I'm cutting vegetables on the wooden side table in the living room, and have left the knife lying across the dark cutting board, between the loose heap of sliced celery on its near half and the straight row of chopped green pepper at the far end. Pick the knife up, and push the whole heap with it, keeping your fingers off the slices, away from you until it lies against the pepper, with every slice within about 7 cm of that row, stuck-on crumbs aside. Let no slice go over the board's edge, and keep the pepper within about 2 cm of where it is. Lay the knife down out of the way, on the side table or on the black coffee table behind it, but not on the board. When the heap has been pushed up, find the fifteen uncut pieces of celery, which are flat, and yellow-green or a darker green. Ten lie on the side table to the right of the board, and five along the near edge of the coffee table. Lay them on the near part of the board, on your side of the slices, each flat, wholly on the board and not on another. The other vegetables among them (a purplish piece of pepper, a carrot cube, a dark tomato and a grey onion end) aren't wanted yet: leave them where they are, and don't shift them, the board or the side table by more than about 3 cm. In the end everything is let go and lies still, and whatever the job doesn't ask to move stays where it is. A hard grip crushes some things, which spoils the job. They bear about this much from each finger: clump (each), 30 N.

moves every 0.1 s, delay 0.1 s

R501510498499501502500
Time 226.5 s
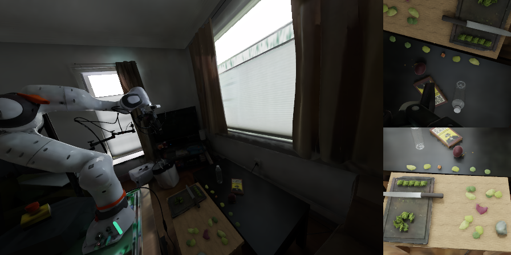C513 R429547443522598500440514579085e337484350

R501520496499502504500
R503538492498504507500
R505552490498506510500
R507567488498508513500
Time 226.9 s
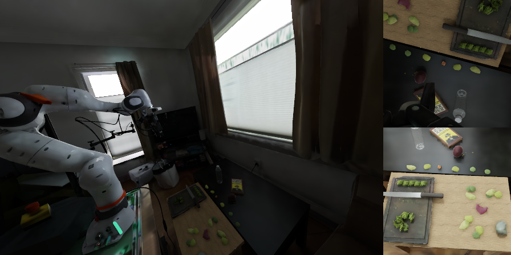C513 R429555440517599496441513580085e340483352

R509576487498509515500
R510580486499510516500
R510581486499511516500
R509572488499510515500
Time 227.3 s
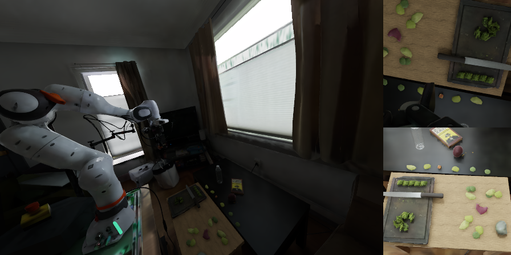C513 R431579435501600493447507584085e348479358

R508563490499509513500
R507546494500506510500
R506533497501504508500
R505518500502503505500
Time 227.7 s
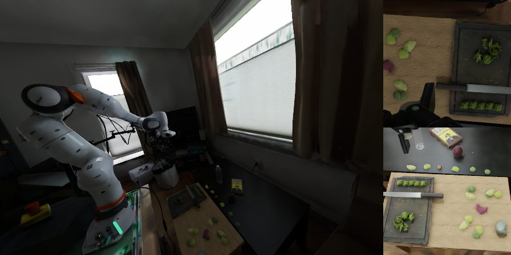C513 R432596432488599491453503588085e359475365

R505508501502501502500
R504501502
R504498502
R504498502
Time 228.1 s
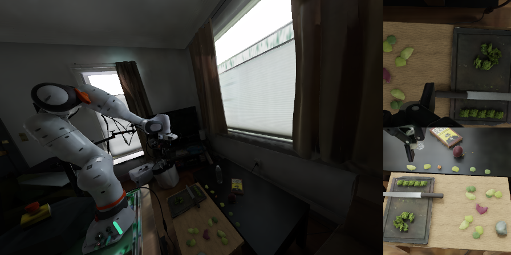C513 R432598432486599491453501589085e362475367

R504498502
R504498502
R503498501
R501498501
hold
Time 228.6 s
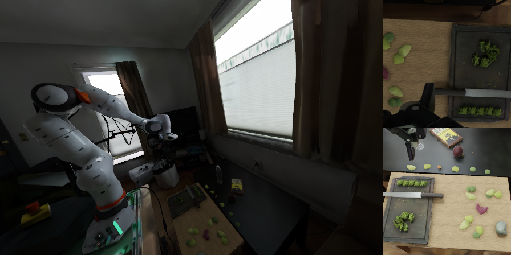C513 R433598432486599493453500589085e362475367

hold
hold
hold
hold
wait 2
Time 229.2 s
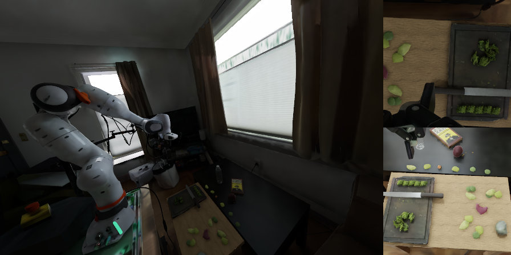C513 R433598432487599493453500588085e362475367

hold
R505511500500495500470
R509522501500490500470
R519543503501479499473
R526563504501471498483
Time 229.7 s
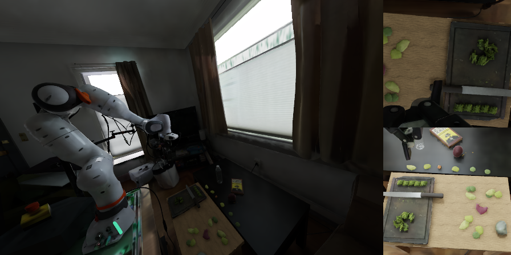C513 R435600433488599494446499584063e366475370

R533581504501463498493
R537592505500458498500
R539598507501455499500
R541600509501453499500
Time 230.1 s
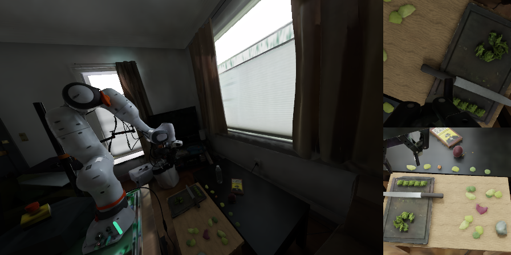C513 R444622434496600493418500557055e384477380

R542600511502453500500
R543601513502453501500
R543602513503453501500
R544603513503453501500
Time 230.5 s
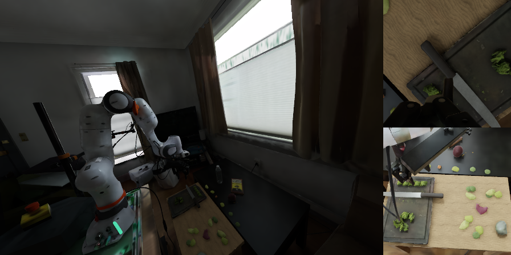C513 R455647437500600495401500514055e410489393

R541602512503455501500
R538602512503457501500
R531596511503465501500
R524591509502472501500
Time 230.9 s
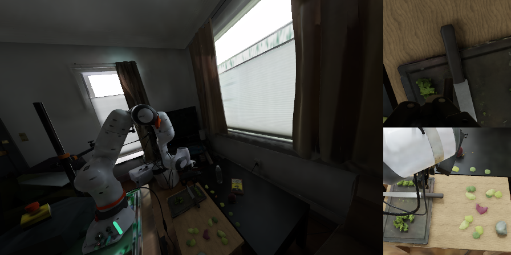C513 R465669439500600498403499477056e429506400

R516583507501481500500
R510576505501486499500
R506563504501491499500
R503552502500493499500
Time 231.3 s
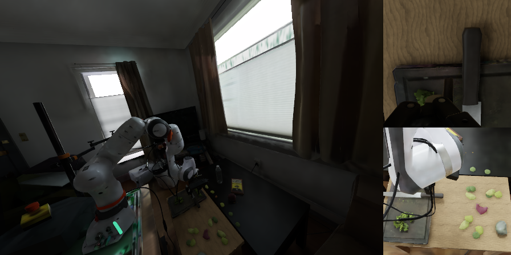C513 R470692440498600500408499461056e440526403

R501535501499494498500
R501523500499495498500
R500514499499495498500
R498510498499495498500
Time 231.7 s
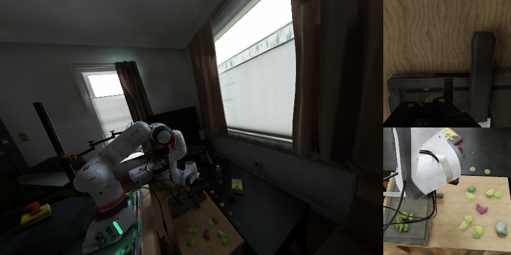C513 R471699441498600501409499460056e442534405

R497509497499496498500
R496509496498496499500
R496509497499497499500
R497507499
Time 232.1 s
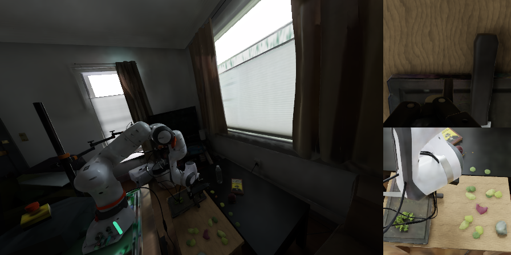C513 R471700441499600500410499457056e442535406

R499504500
hold
hold
R501498500
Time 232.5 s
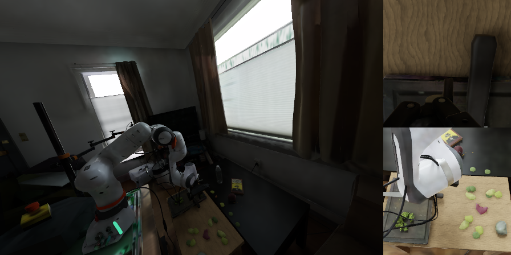C513 R470702441500600500410500455056e442536407

hold
hold
hold
hold
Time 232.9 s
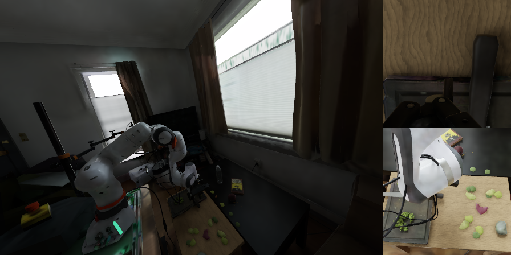C513 R471702441500600500410500456056e442536407

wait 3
R497505504
R494511508
R492518511
R490524514
R494525512
R498524509
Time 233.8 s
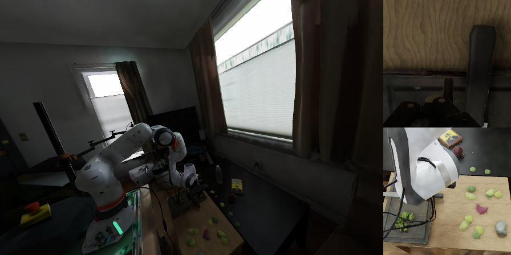C513 R468705443499600500410499456056e441539409

R502518505
R504513503
R504509502
R503506502
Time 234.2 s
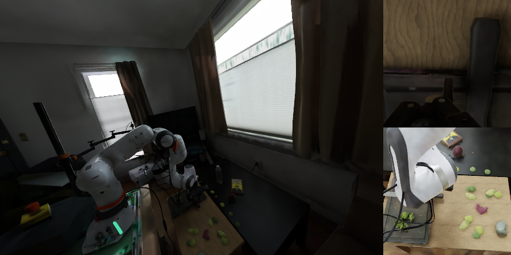C513 R467708444499600500410499456056e441542410

R502505503
R501505503
R501505502
R500504501
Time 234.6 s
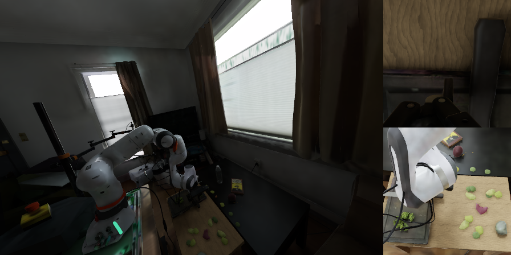C513 R468709444500600500410500456056e441543410

R500502501
R500501500
hold
hold
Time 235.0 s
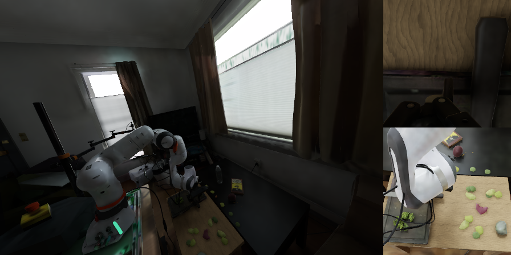C513 R468710445500600500410500456056e441544411

hold
hold
R500499500500499500460
R500499500500499500460
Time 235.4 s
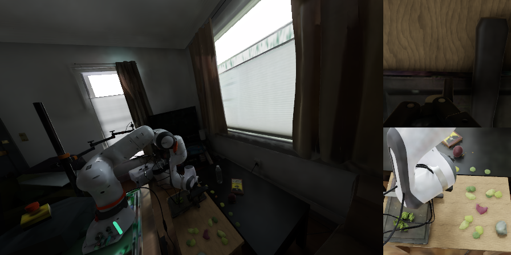C513 R468710445500600500410500457053e441544411

R500499500500499500460
R500499500499499500460
R500499500499499500468
R500499499499499500477
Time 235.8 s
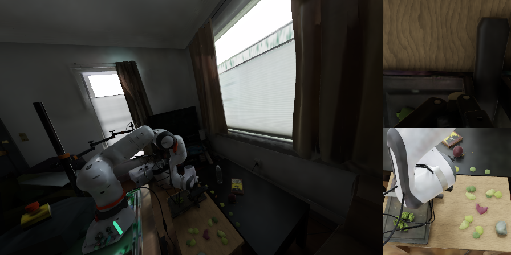C513 R468710445500600500410500456024e441544411

R500499499500500500477
R500499499500500500477
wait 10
R500489499
R500480499
R497464497499500501490
R493451495499500502490
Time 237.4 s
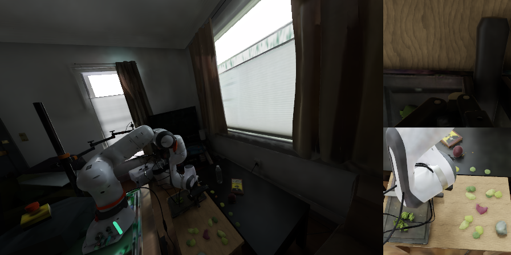C513 R469708445501600500410501456024e441542411

R474451478495500509490
R456456462491500515490
R438468447488500522490
R429479438487501525490
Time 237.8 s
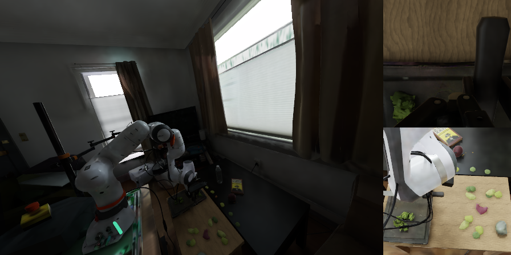C513 R461696438491599493411489456024e441531405

R426486436487501526490
R426491437487501526490
R432494445488501524490
R439495452489501522490
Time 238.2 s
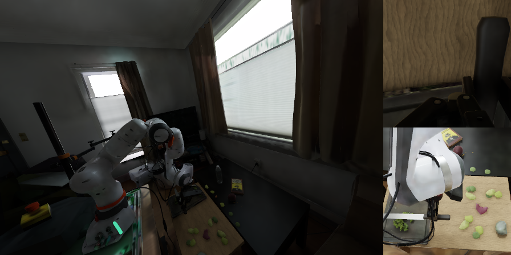C513 R441695421469593482416464460024e444527396

R455507468492500516490
R467518479495500512490
R481527491497500508490
R491532497498501505490
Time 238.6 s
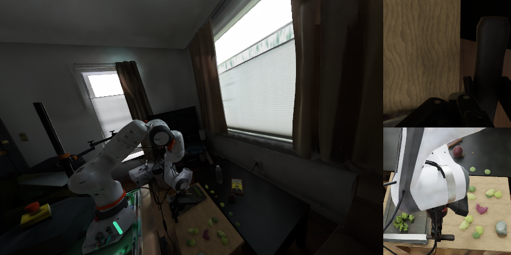C513 R426697409454585475423448464024e447530392

R502530502499501503490
R508527505
R510522506
R511518507
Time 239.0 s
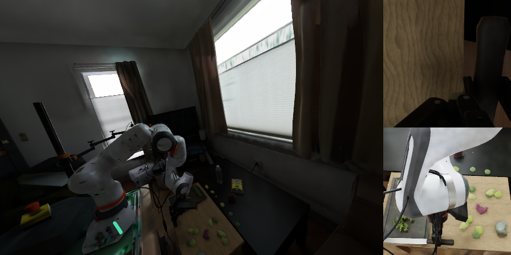C513 R426704409453585475423447465024e449537392

R508512505
R505508503
R503505502
R502504501
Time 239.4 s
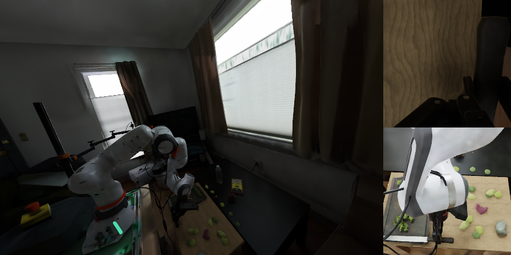C513 R428706410453585476423447465024e449539392

R502504501
R501503502
R500503502
R499501503
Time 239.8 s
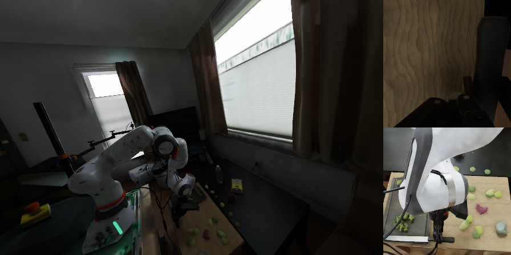C513 R428707410452584474423446465024e449541392

R499500502
hold
hold
hold
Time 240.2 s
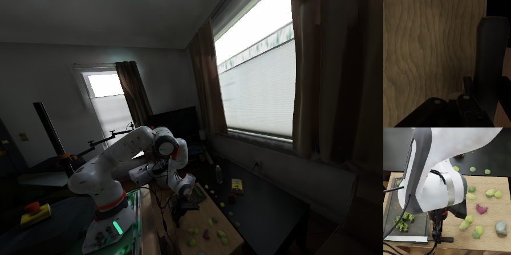C513 R428707411452584474424446465024e449541393

hold
R503500501
R506501502
R508502504
R509503504
R506503504
R503503502
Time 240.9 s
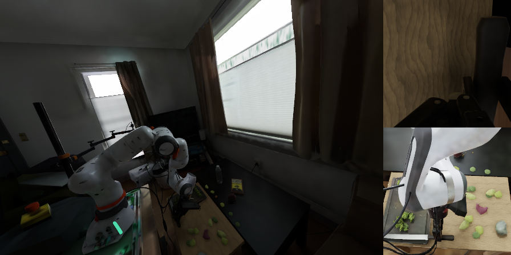C513 R431707411452584474424446465024e449541393

R501503501
R500502501
R500502501
hold
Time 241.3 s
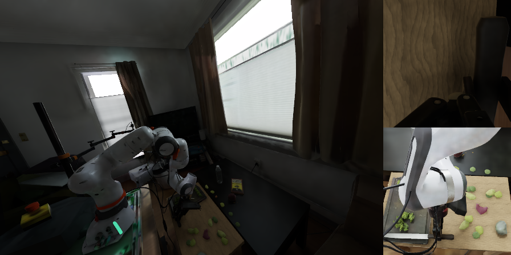C513 R431708412452584474424446465024e450542393

hold
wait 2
R503499501
R505499503
R509499505
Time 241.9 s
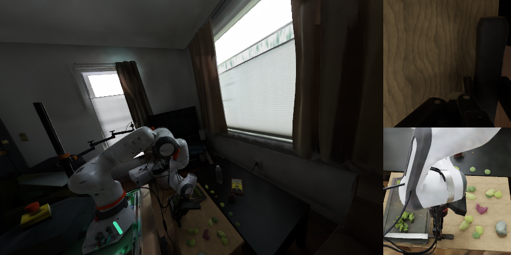C513 R431708412452584474424446465024e450543393

R513500507
R516500508
R518500509
R519501510500500500490
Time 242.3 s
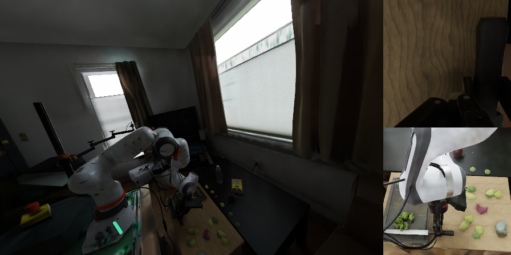C513 R436708414452584474423446465024e450543393

R519501510
R520501510
R520502510499500501490
R520502510
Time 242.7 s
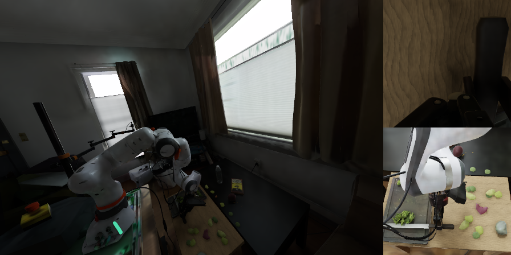C513 R442708417452584473423446466024e450544393

R520502511
R521503511500501500490
R521503511
R521503511
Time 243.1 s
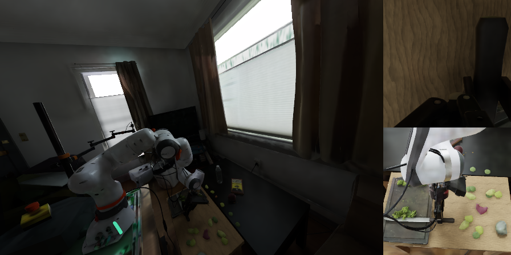C513 R448708420452583473423445467024e450546393

R521503511
R521503511499500499490
R521503511
R521503512
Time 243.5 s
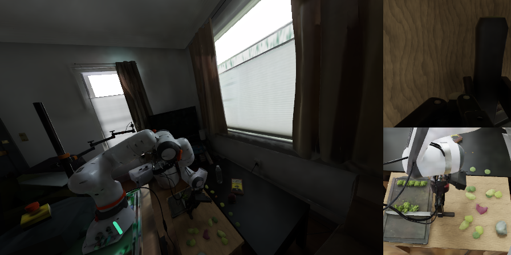C513 R454707423452584474423445468024e450548394

R521503512
R521503512
R521504512
R522504512
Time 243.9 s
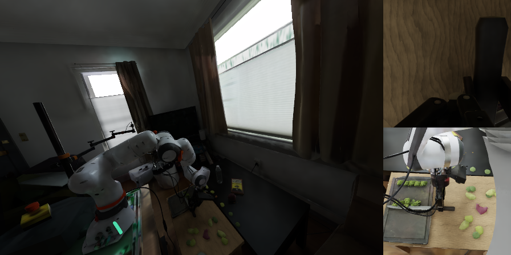C513 R460707426452584473423445468024e450551395

R522504512498500499490
R522504512
R522504513
R522505513
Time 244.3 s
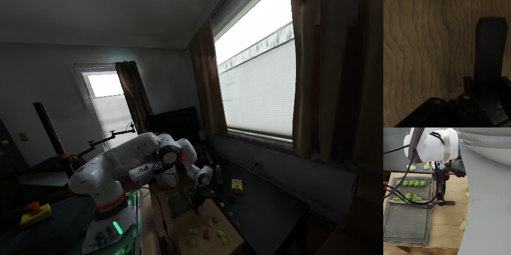C513 R466707428452583473422445469024e450554396

R522505512
R520505511
R519505510
R515505508
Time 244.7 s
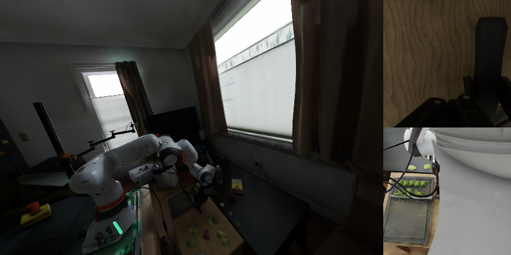C513 R471707431452583473422445469024e449558397

R512505507
R508504505
R506504504
R504503503
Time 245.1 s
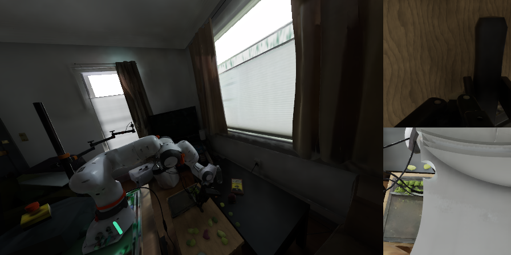C513 R474708432452583473422445469024e449560398

R503503502
R503503502
R503503501
R502503501
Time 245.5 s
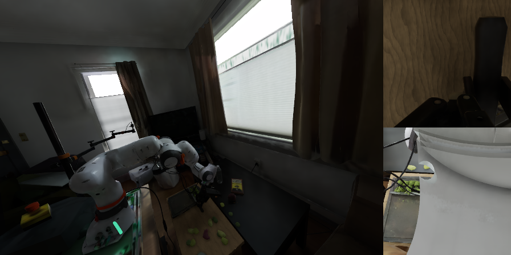C513 R474708433452583473423445469024e449561398

R502502500
R502501499
R502501498
R501500498
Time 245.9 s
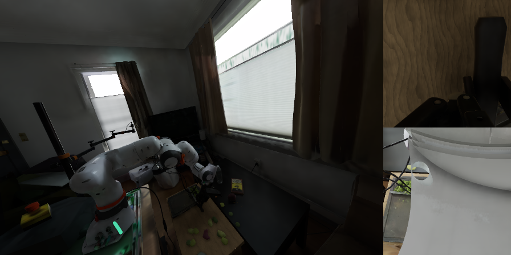C513 R474708433452583472422445468024e448562399

R501500497
R501500498
hold
hold
